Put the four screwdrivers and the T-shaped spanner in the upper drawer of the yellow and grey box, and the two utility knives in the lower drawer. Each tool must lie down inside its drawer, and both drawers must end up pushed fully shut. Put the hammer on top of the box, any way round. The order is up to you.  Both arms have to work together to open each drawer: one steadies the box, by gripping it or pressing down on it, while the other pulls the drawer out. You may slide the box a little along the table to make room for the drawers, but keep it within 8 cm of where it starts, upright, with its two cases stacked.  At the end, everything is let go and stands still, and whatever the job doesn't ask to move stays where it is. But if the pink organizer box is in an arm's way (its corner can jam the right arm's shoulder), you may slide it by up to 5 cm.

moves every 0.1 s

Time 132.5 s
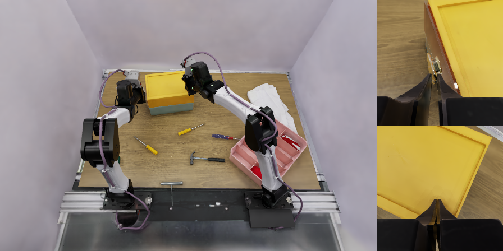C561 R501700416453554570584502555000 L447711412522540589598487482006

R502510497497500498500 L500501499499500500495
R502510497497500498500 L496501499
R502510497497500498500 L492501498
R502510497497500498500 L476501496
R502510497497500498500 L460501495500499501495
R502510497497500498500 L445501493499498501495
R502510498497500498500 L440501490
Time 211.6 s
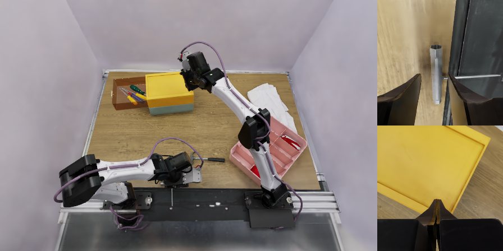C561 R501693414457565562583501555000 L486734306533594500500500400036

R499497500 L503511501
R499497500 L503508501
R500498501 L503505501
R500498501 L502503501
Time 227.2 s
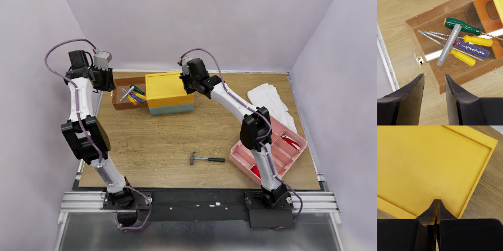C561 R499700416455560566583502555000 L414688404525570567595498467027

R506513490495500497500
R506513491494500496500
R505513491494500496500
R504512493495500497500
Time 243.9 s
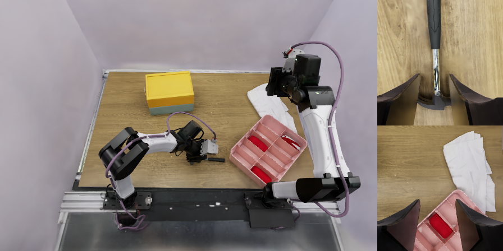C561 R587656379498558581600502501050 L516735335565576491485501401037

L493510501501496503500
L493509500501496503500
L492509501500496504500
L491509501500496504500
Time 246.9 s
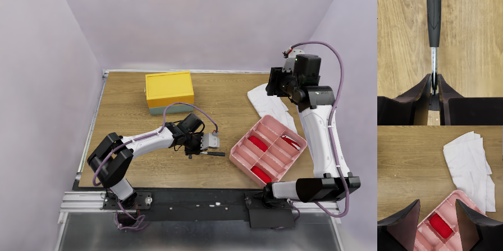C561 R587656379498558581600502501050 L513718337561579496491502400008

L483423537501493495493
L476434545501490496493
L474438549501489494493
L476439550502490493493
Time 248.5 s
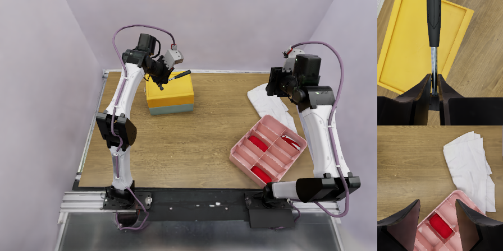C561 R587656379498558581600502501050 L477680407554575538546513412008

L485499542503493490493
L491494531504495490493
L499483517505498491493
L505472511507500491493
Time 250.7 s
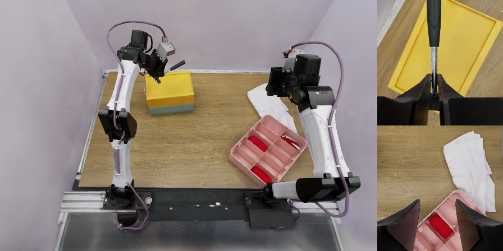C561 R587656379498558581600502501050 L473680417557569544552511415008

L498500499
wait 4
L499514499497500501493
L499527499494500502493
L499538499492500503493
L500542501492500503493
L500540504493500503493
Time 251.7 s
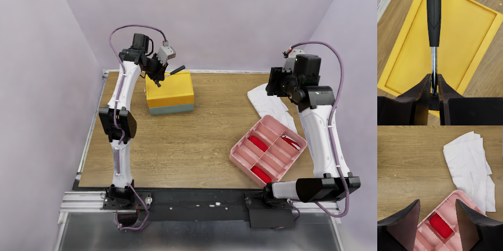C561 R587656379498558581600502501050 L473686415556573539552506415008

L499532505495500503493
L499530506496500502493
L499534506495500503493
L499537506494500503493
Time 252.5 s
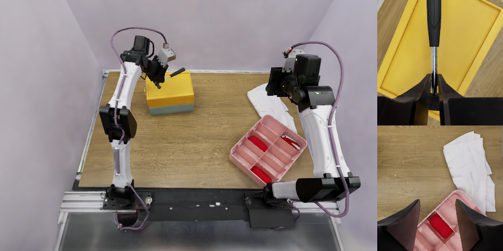C561 R587656379498558581600502501050 L472689415556573538552505415008

L499544505492500503493
L499541505493500503493
L499538505493500503493
L499535504494500503493
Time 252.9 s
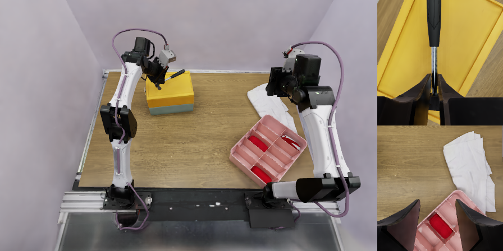C561 R587656379498558581600502501050 L472691415556574537552503415008

L499534504494500503493
L499533504494500503493
L499532504495500503493
L500530503495500503493
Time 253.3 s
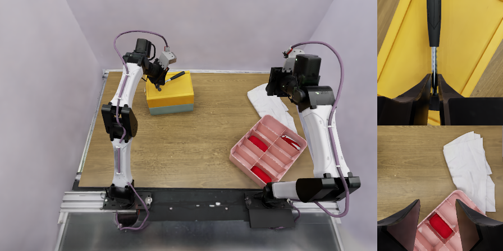C561 R587656379498558581600502501050 L472696416555576535552502415008

L500521502497500502493
L500508501
hold
L502496499
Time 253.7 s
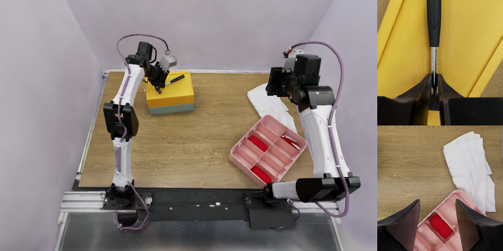C561 R587656379498558581600502501050 L472700417553578533552501415008

L501497499
L501497498
L501496498
L501496498
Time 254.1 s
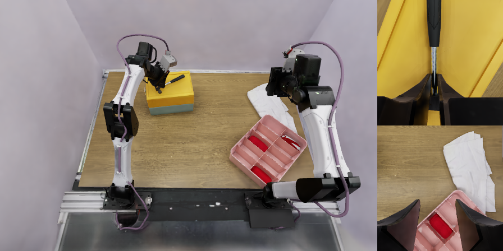C561 R587656379498558581600502501050 L472701417554577534552501415008

L501496497
L501496497
L501496498
L501496498
L501496498499500500525
L500497498499500500525
L500496498500500500523
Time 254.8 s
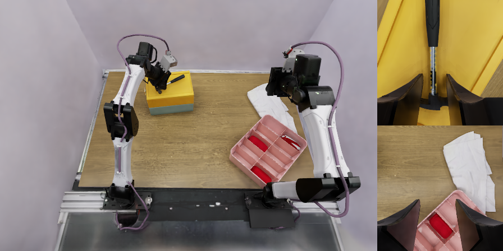C561 R587656379498558581600502501050 L472701416554578533552500415031

L499497499
L499496500
L500496501
L500496501
L500489501
L500481502
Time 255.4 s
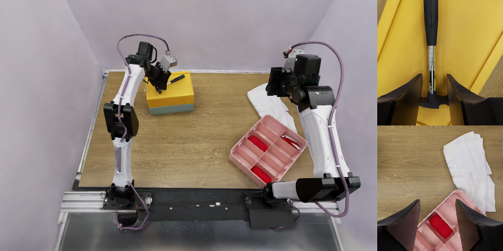C561 R587656379498558581600502501050 L472699416554578533552501415032

L500474502
L500479501
L499491497496499500500
L499514494491499501500
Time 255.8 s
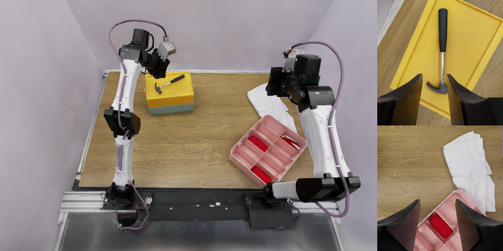C561 R587656379498558581600502501050 L473681418555572543552510415032

L498529491487499502500
L498529495489499501500
L499527500492499501500
L500526502493499501500
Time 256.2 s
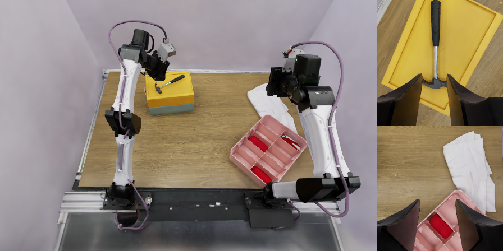C561 R587656379498558581600502501050 L472683416555574539552506415032

L500524503494499500500
L500522504495499500500
L500517503496499500500
L500510502
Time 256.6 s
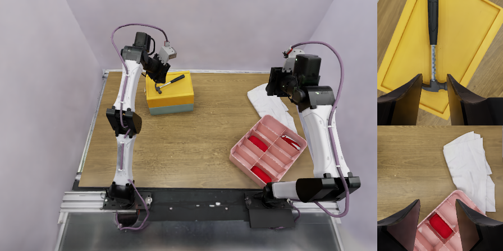C561 R587656379498558581600502501050 L472688416554577535553502415032

L500503503
L500498503
L500496502
L499493501
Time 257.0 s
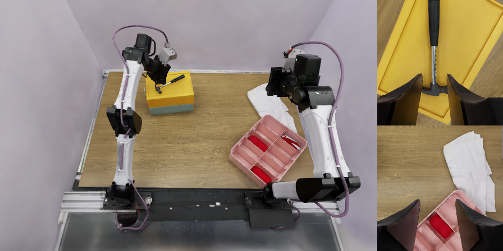C561 R587656379498558581600502501050 L472690417554577534553501415032

L499492500
L499493499
L500493498
L500492498
L500493498
L500493498
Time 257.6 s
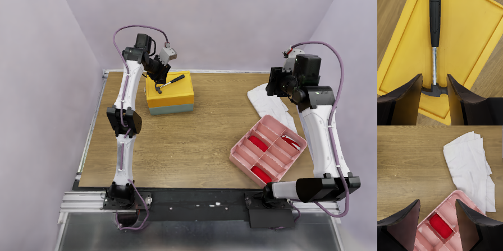C561 R587656379498558581600502501050 L473690417554577535553501415032

L499482497506501498528
L499472495510501497528
L499462494515501495522
L501451500521501494500
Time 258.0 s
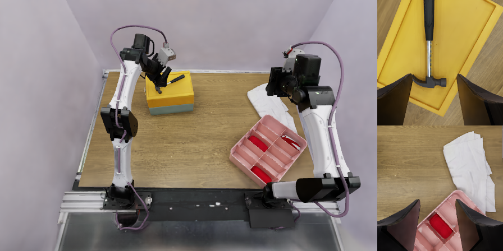C561 R587656379498558581600502501050 L472685412555575538553504415060

L501452500521501493500
L499460497518501494500
L495471487511501496500
L491476479506500497500
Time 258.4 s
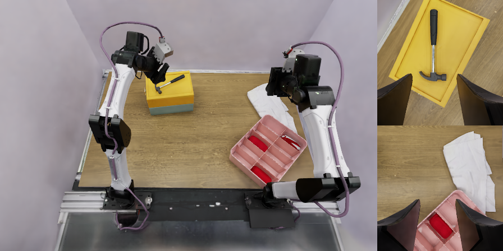C561 R587656379498558581600502501050 L471672408558565549553516416060

L489477473503500498500
L487478469
L491488477
L494500486
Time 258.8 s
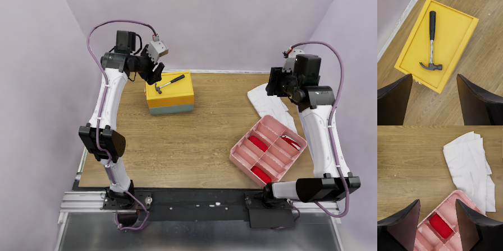C561 R587656379498558581600502501050 L469661400559561553554520418060

L498511495497501500500
L499518500495501501500
L498518501495501501500
L498514502497501501500
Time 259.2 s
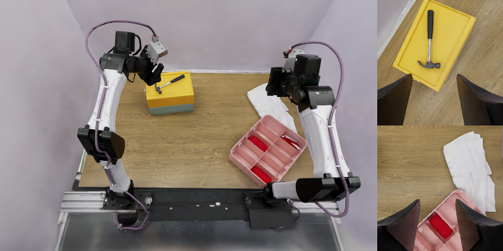C561 R587656379498558581600502501050 L468662399559562552553519418060

L499513502497501500500
L499513503
L500509503
L501505503
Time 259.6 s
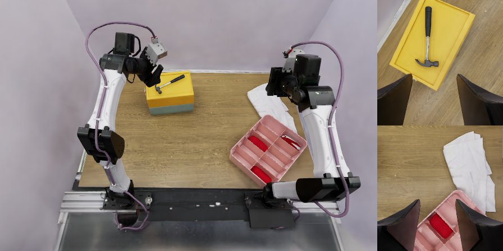C561 R587656379498558581600502501050 L468664398559563551553517417060

L501504503
L501504503
L501502503
hold
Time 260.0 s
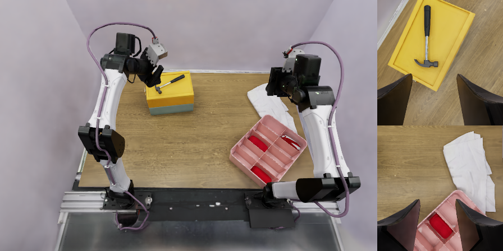C561 R587656379498558581600502501050 L468665399559564550553516417060

hold
L500497501
L500497501
L500497500
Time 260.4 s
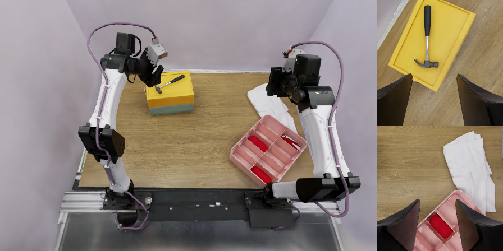C561 R587656379498558581600502501050 L468665399559563550553516417060

L500498500
hold
hold
hold
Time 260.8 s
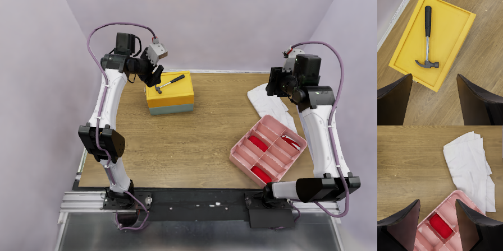C561 R587656379498558581600502501050 L468665399559563550553517417060

hold
hold
hold
hold
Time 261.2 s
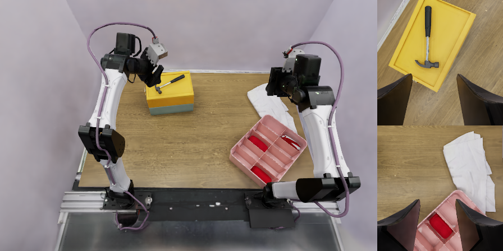C561 R587656379498558581600502501050 L468665399559563550553517417060

hold
hold
hold
hold
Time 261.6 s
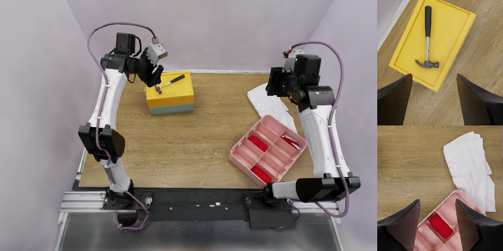C561 R587656379498558581600502501050 L468665399559563550553517417060

done
